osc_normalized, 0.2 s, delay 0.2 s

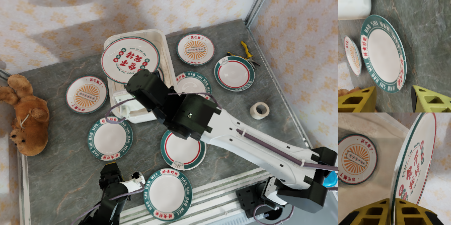R 439 11 270, 81 18 -56, 56 9 83, 4. L 234 188 85, 74 -7 -67, -67 1 -74, 35. Camera 177 13 753, 29 -9 -95, -29 -96 0

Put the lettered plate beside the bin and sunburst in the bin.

[-0.003, -0.003, -0.003, -0.007, -0.002, -0.003, 1.00, -0.001, -0.003, 0.001, 0.002, 0.004, 0.000, 0.23]
